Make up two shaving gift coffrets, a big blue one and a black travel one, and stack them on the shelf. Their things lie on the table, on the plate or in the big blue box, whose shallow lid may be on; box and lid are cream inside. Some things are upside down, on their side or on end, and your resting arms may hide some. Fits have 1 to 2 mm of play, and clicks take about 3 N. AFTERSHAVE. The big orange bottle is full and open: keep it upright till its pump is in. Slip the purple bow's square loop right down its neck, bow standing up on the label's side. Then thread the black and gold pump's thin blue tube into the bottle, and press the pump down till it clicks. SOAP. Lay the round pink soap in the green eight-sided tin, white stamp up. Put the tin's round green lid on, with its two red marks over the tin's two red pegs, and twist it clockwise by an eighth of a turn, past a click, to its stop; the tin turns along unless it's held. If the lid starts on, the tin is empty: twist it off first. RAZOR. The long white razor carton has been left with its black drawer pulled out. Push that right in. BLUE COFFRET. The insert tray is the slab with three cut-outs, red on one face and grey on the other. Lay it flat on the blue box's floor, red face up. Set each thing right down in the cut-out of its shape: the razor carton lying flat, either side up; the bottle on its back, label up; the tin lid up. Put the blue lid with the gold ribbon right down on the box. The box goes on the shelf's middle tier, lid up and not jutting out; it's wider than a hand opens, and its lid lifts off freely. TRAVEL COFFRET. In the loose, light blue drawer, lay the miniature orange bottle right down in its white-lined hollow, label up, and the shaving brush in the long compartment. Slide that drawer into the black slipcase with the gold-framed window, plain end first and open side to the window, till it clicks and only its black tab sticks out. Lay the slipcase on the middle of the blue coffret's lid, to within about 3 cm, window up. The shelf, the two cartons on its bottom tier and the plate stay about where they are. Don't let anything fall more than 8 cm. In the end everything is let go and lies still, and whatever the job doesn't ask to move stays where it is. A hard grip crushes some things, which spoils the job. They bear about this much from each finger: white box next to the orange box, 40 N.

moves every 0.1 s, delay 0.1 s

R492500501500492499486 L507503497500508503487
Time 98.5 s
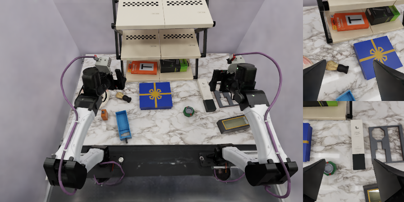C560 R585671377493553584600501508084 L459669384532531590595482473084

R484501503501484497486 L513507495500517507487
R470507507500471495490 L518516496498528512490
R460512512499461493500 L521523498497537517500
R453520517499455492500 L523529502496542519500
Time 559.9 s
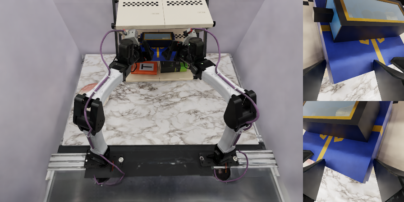C560 R526668426450526583583540538085 L494668426541525588587459472084

R434466468510468514500 L572463468511535487500
R434466468510468514500 L573464467511535487500
R434466467509468514500 L573464466511535487500
R435466466509468514500 L572464465511535487500
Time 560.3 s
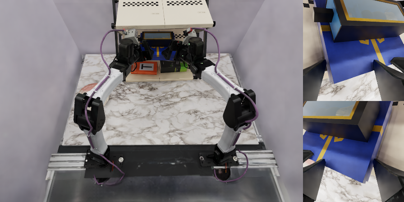C560 R526668427450525583583539539085 L494668427541524588587459471084

R435466466509468514500 L573464465511535487500
R435466465509468514500 L573464464510535487500
R435466465509468514500 L573464464510535487500
R435466465509468514500 L573464464510535487500
R435466465509468514500 L573464464510535487500
R435466465509468514500 L573464464510535487500
R438471468507471513500 L569469465508534488500
R440475471504474512500 L565473466505533490500
R446474478503478511500 L552472474504529491500
R452473484503482509500 L539472481503524492500
R460475488504486509500 L529474486504520493500
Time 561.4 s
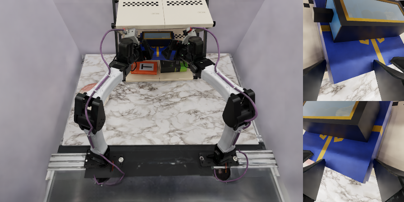C560 R526668427450526583584540538085 L494668428541525588587459471084

R469479492504490507500 L519478490505515494500
R479487494504494505500 L509486492504510496500
R490494497503497503500 L499493494503505498500
R495498497503498503500 L495496495503503498500
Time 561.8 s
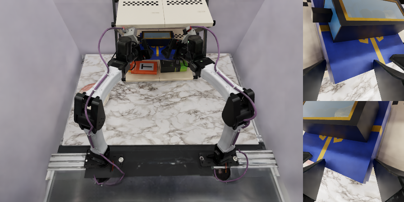C560 R525667428451528582584540537084 L493667427544527586586458470084

R500501497502499502500 L490500495502501499500
R500500497502499502500 L490499494
R500498497502498502500 L492497494
R502497497502498502500 L490496495501502499500
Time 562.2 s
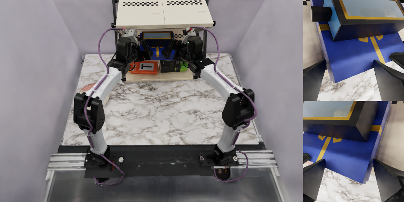C560 R525668427451528583584540536084 L493668427544526586585458469084

R504497497502498502500 L487495495
R508495496502498502500 L483494494
R512494495503499502500 L480493494502500499500
R512494485503499502500 L480493485502498499500
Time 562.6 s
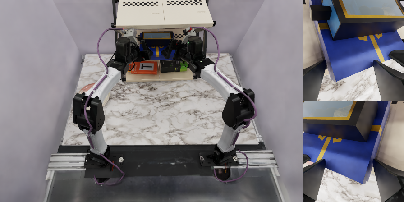C560 R525668427451527583584541537084 L493668426547527584584458467084

R510494474502500502500 L483493476502497499500
R511494465 L488494466502498499500
R511494462 L491493462503498499500
R509490462503501502500 L493490463504498499500
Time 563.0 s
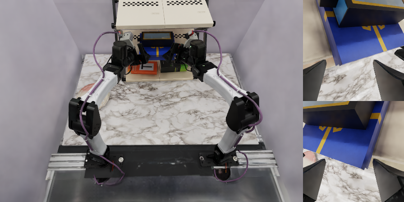C560 R527670420449529581583541537083 L489669419546529584585457469084

R508487462504502502500 L496489463504498499500
R509487466505503502500 L497488466505499498500
R509488469505504502500 L496491468504498498500
R509489476504504502500 L495493474503498498500
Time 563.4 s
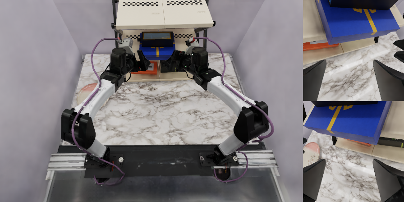C560 R527670408447529580582541539083 L489668407547528584585458467084

R509490482504504502500 L496493480503498498500
R510490490504504502500 L496494487503498498500
R510494494503504502500 L495497492502498498500
R509495498503504502500 L495498496502498499500
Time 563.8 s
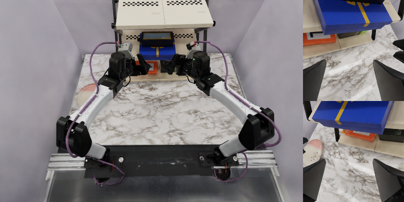C560 R527668402446528580582541540083 L490667401547527584584458466084

R509495500503504502500 L495498498502498499500
R508494500503504502500 L495498498502498499500
R508493500503504502500 L495498498502498499500
R508493500503504502500 L495498498502498498500
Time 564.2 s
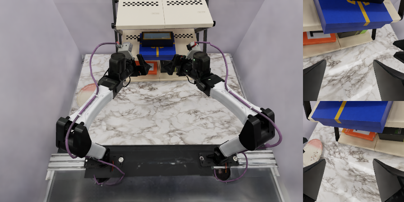C560 R527669401447528580582541540083 L490667401547527584584458467084

R507493501504503502500 L496496498502498498500
R505492502504502502500 L497493500503499498500
R503493503503502501500 L498492502503499498500
R502496503 L499494503503500499500
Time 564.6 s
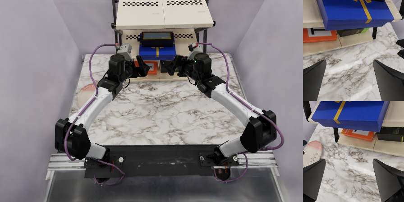C560 R529668401448526581582542539083 L489667400546527585584457468084

R501498502 L500498502
hold
hold
hold
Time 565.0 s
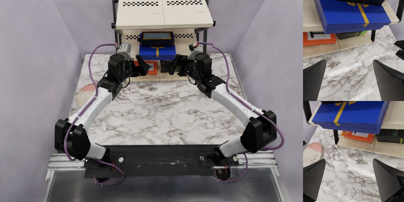C560 R529667401449525582583541538083 L489666400546524585584457467084

hold
R502497506504503499460 L498499506503497502460
R505496513507507497460 L496495513507493503460
R503498518510509496460 L498498518509491505460
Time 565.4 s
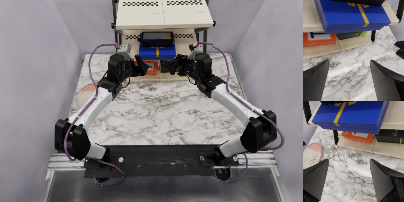C560 R529666402450524583583541538059 L489665401545523586584458467059

R500503522510511494460 L501502522509490506460
R495511522510510492460 L505509523509491508460
R493520524508511490476 L506515525508491509477
R494523525508511489500 L506516525508490510500
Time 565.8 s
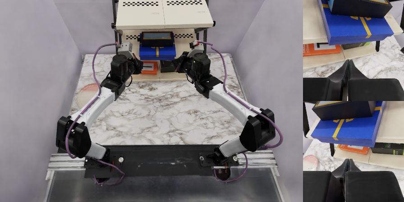C560 R529663406458515590587536534000 L489664405538516591588463470000

R495522525508512489500 L506513524508490509500
R494523522507510489500 L507512523508490509500
R493524520506509490500 L507513522508491509500
R493523516503506491500 L507514519506493508500
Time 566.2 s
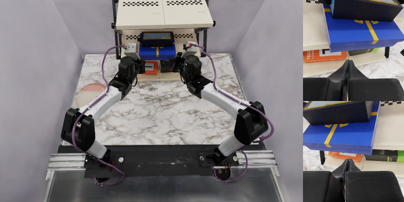C560 R527667412468511594592527528000 L492668411529512595593472475000

R493521512501503492500 L507515516503496507500
R496516512500501494500 L504511515501497505500
R497510514500501495500 L501506516501498504500
R497507518500500496500 L501502519501499503500
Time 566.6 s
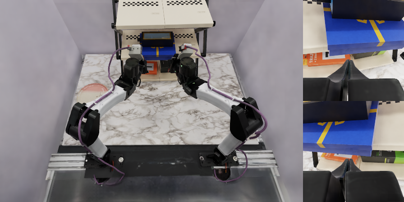C560 R526671415472511595594523525000 L493672415525511596595477478000

R497504521500500497500 L501496521
R497503522500499497500 L502492524
R498504524500499497500 L500492525502499501500
R498506525499498496500 L500494526
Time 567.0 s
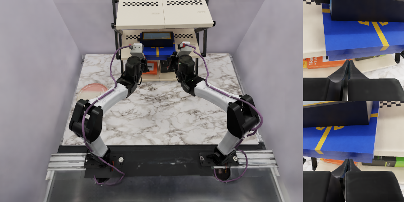C560 R525670419473510596594523524000 L494672419524511596595478479000

R497508524499497496500 L502497525
R498506525499497496500 L502498524500500502500
R499506524499497496500 L501499524
R498506524499497496500 L500500524499499502500
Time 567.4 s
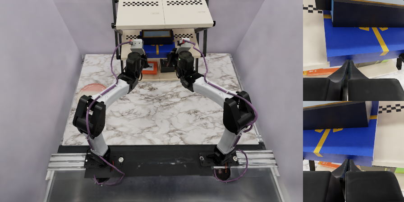C560 R525670425472510596594522525000 L494671425523510597595477480000

R498506524499497496500 L500502524
R498505523499497497500 L500503523
R499505523500498497500 L500502522
R500505518500499497500 L499503517499500502500
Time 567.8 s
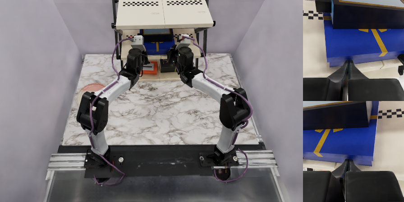C560 R525670431472510595594522526000 L494670430522509597596477481000

R500506513 L499504513
R499507503 L500505503
R499507496 L501504496
R499508488 L502505489
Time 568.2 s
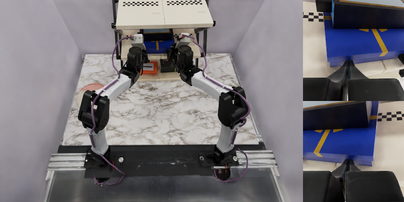C560 R525670433472510595594522526000 L494670432521509597596477481000

R499509481499498497500 L502506481
R501506480500499497500 L500501481
R499496482 L502493482
R498495487 L502493489
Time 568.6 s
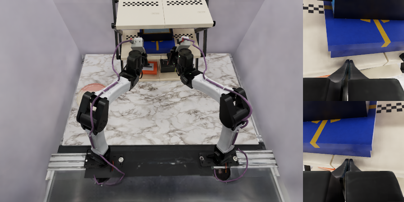C560 R525674430471512595594522526000 L494674428522511597596478481000

R499497492 L501494494
R501499495 L499494496
R501500496 L499494497
R501499496 L500494497
